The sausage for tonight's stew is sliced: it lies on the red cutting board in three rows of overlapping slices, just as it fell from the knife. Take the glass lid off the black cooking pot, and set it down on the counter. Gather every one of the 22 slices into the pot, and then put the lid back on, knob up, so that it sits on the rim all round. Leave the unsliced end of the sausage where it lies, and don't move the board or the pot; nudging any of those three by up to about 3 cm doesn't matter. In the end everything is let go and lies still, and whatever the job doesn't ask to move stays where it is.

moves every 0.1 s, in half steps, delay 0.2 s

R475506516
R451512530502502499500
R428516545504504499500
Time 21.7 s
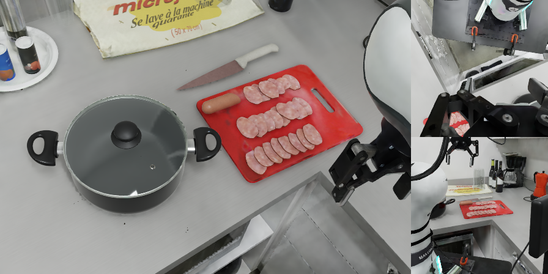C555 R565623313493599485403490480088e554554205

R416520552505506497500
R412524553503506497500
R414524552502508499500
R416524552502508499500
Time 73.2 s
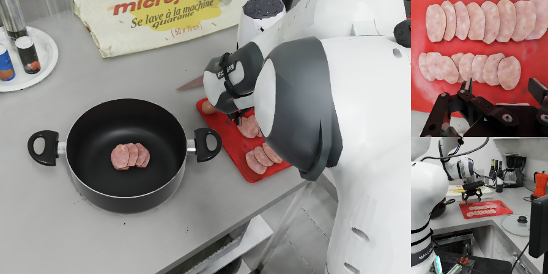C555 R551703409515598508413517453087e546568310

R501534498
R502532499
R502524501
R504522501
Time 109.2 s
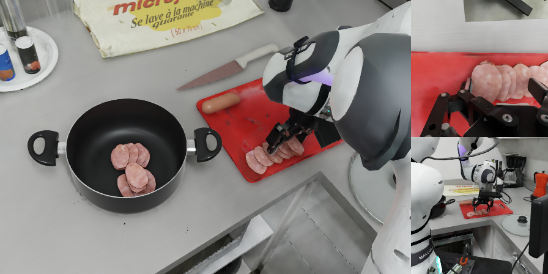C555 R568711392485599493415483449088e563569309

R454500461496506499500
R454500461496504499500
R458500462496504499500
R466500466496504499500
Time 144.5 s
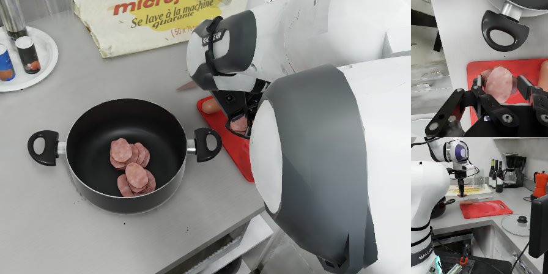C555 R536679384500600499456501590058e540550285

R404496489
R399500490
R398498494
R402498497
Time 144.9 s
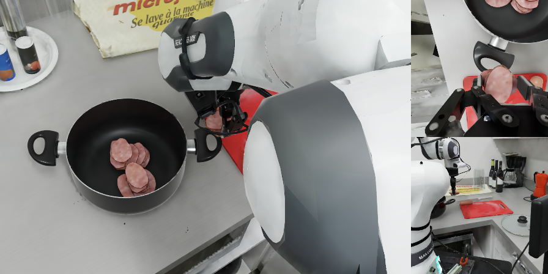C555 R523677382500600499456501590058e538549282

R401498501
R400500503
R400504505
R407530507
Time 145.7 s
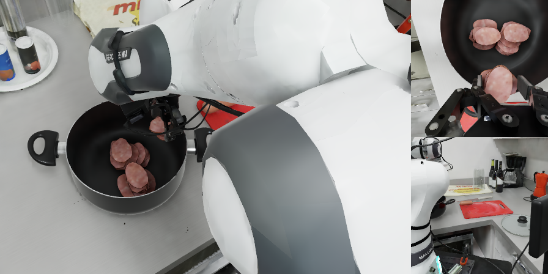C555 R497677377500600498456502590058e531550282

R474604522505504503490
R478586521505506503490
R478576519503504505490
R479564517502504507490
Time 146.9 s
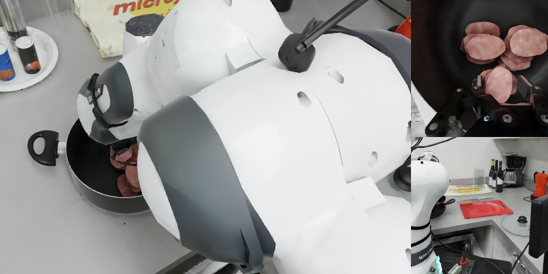C555 R493699377503600498457503590058e522559293

R481532516504500507490
R481526518504500507490
R481522516502500507522
R484520514502502507522
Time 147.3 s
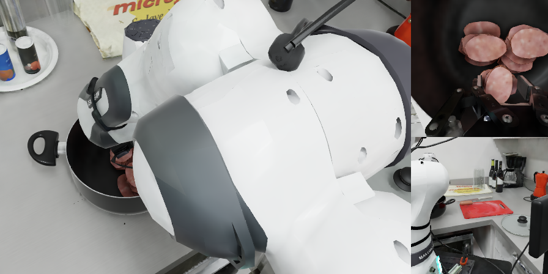C555 R493701377504600498457503590058e521560294

R484520514502502507522
R484520514502502507515
R487518511502500507505
R492514508
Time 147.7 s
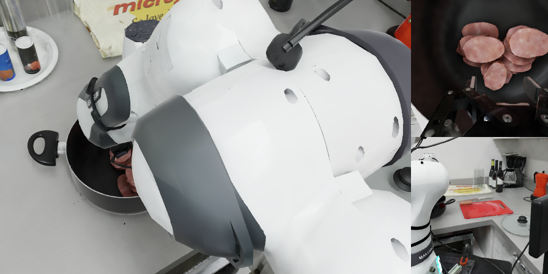C555 R492702378502600499457502590078e521561294

R495508505
hold
hold
R498496499
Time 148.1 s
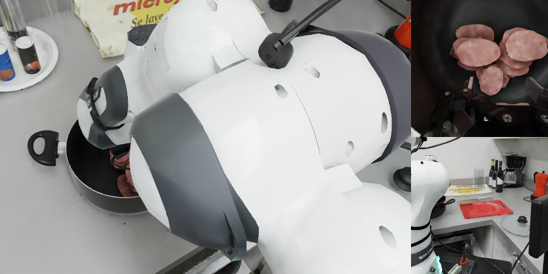C555 R491705379500600500457500590080e520563296

R501496498
R501496496
R503498497
R503498497
R503498497
R503498497
R503498497
R501498496
R501498496
R501498496
R501498496
R501498496
R501498496
R501496496
R501496498
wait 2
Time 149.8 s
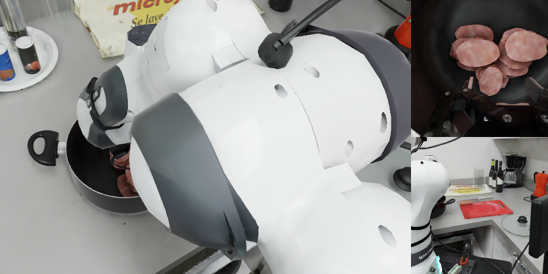C555 R491704380500600500457500590080e520563296

hold
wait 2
R500468500
R500434500
R502392499
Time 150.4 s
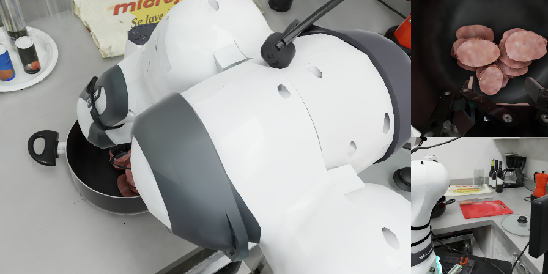C555 R491704379500600500457500590080e521562295

R505362495
R537360491
R567372489498500493500
R594418488498502493500
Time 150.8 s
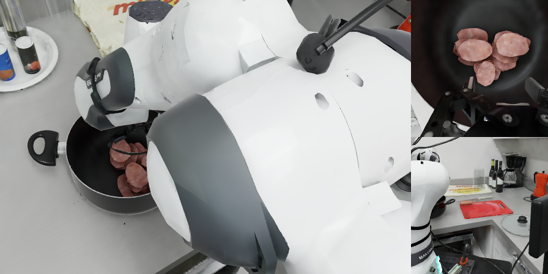C555 R490690381497600501457498590080e524557290

R607460487498502493500
R609490487498500493500
R609504487498500493500
R608506491500498494500
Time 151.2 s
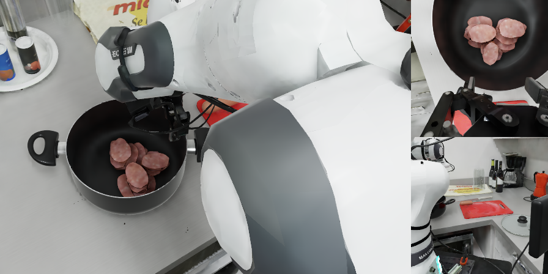C555 R501677380497600500458499591080e532550283

R602502496
R603500500503498495500
R603498502503498495500
R601498502503498495500
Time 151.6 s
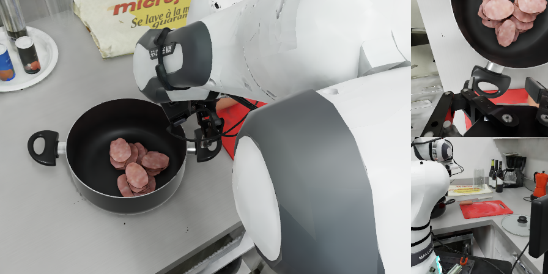C555 R514678378498600498458501591080e537549282

R603500502503498495500
R604500505505496495500
R602500504505496495500
R604500505505488495500
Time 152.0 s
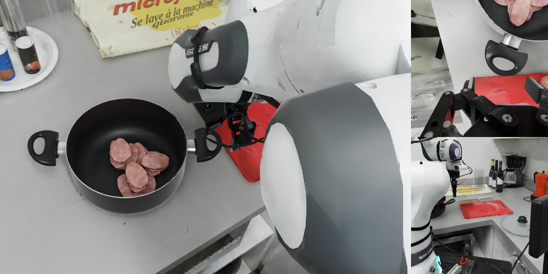C555 R530679377498600498458501591080e541548280

R604500505503478495500
R602500504503472495500
R604502505503472495500
R604502507503472495500
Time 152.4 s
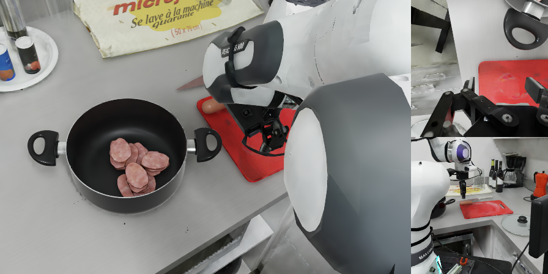C555 R545680377498600498453501588080e545547280

R604502507503474495500
R606502507503474495500
R605504509503474495500
R603506509503474495500
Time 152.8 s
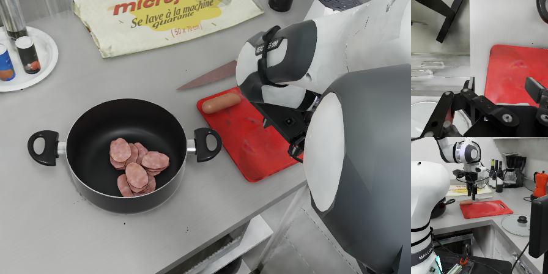C555 R559680376498600498441500581080e548547280

R605508511503474495500
R607512512501474496500
R606514515501474496500
R606514520501474496500
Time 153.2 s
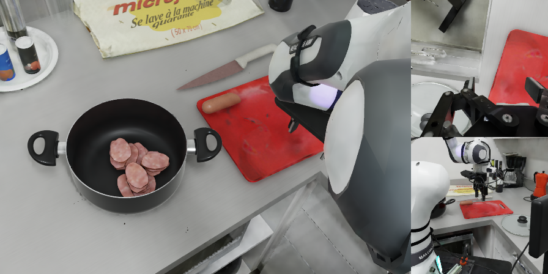C555 R573680374498600499431499573080e551547281

R608514522502476494500
R607514524502476494500
R610514523502476494500
R612514523501474496500
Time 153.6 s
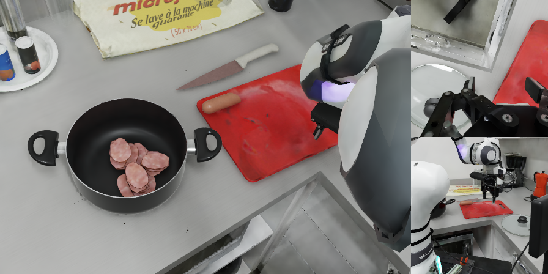C555 R587681373498600499422499563080e554548283

R612514523501476496500
R612514523501476496500
R612514523499476496500
R608514522499474496500
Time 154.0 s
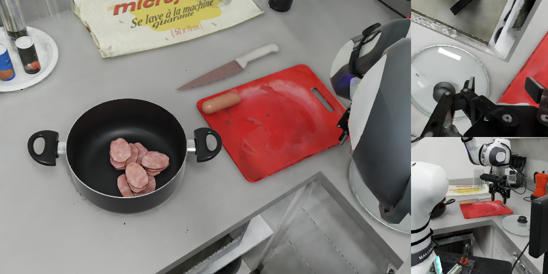C555 R600682373498600500416498554080e556550286

R606516520497474497500
R605516519497474497500
R598516520496476499500
R575514520496482499500
